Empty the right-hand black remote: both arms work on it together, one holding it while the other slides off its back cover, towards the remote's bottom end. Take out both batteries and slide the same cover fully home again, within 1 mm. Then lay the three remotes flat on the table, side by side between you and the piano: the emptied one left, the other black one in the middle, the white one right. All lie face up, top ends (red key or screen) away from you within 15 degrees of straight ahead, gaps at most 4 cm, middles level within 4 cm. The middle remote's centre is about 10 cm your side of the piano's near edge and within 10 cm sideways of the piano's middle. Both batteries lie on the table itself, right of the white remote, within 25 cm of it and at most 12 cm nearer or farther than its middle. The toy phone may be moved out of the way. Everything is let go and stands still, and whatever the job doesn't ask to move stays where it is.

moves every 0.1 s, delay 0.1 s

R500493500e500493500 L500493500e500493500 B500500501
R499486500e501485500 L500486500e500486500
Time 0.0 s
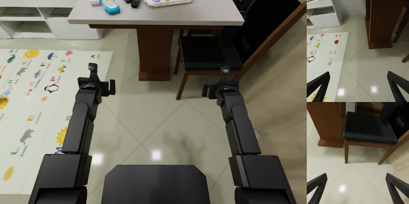C560 R575630352509553584599485499099e580607234 L441627353493550586599512501099e434607235

R499480500e501479500 L500479500e500479500
R500474500e501473500 L500474500e500473500
R500469500e501469500 L500469500e500469500
R500465500e501465500 L500465500e500465500
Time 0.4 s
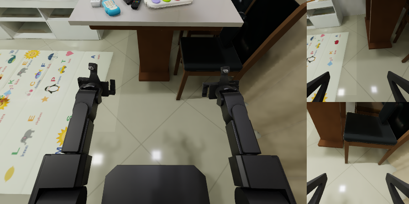C560 R575628352510553584599485498099e579605235 L440626354494551586599512500099e433606236

R500461500e500461500 L500461500e500461500
R498457501e499457500 L500458501e501457500
R499456501e499453500 L500458501e502454500
R499457501e499449499 L500458501e502450499
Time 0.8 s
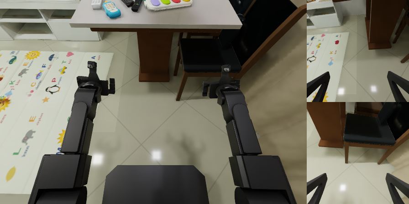C560 R575627349509554583599485499099e581607232 L441624350493551586599511501099e434607232

R501456502e499446500 L499458501e502446499
R500456502e497442499 L499458501e502442499
R500455503e496438499 L498457502e503438498
R499454503e495435499 L499456502e504434498
